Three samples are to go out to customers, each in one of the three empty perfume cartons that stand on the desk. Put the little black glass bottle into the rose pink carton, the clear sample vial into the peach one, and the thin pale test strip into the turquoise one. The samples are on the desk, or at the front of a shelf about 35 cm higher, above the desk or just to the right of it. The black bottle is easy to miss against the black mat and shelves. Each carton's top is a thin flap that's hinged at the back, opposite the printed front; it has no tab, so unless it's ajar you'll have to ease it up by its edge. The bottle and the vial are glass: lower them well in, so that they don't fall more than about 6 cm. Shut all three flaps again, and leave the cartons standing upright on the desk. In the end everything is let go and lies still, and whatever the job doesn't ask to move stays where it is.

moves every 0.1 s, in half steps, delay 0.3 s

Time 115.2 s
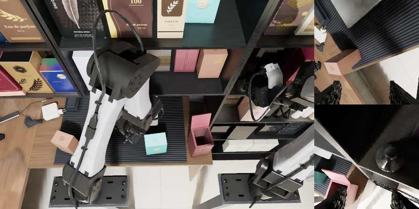C562 R585671360467575558592513536049 L466706337457587525570549449053

R516502549508500490500 L412484498508476504500
R514500541506500490500 L432484499508482504500
R512498535506500492500 L438486499508486504500
R509500526504500494500 L444486503508488504500
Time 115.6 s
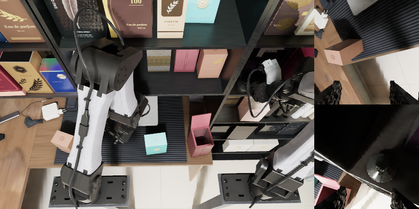C562 R586672365469574560592508538049 L455705336455587520577549459053

R509504524504500496500 L440486501506486506500
R507504524 L442486501506486506500
R505502522504500496500 L454488498506490506500
R505500520 L468488498506496506500
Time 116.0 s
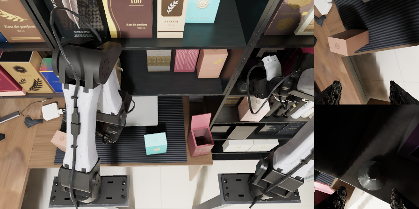C562 R588672368472574561592504538049 L445704334453587515581550468053

R503500516 L472488499504496504500
R503500514 L474488501506496504500
R503502514 L474488503506496504500
R503502514 L476490501504496504500
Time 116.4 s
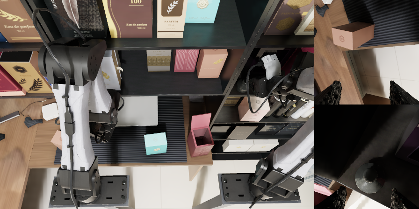C562 R588672370472574562592503538049 L438704333451587512582550473053

R501502512 L476492499504496504500
R502500506 L476490499504494504500
L478490501506496504500
L486490501506498504500
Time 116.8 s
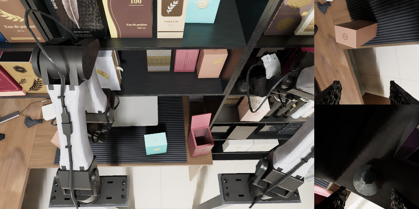C562 R588672371473573562592502538049 L436704333451587511583550475053

L490492502504500504500
L494492502
L494492502504500504500
L494492502504498504500
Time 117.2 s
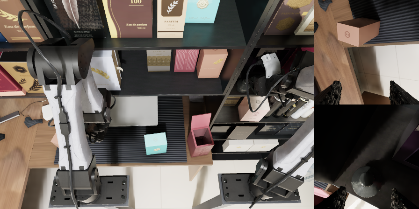C562 R588672371473573563592501539049 L433703333451586510583550477053

L494492502504498504500
L494492502
L494494502
L494496500
L496498500
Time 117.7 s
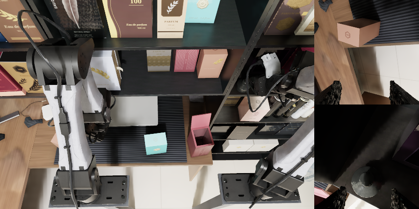C562 R588672371473573563592501538049 L433703333451586510583550477053

hold
hold
hold
hold
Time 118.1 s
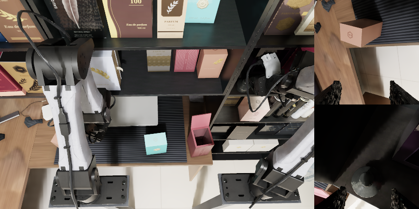C562 R588672371473573563592501538049 L432702333449585511583552478053

R498508504
R494518508
R491528516
R489530519
R491524522
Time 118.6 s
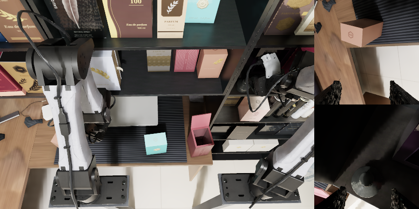C562 R588673371473573562592502538049 L432702333449585511582552478053

R495518520
R497512518
R497510516
R497508514
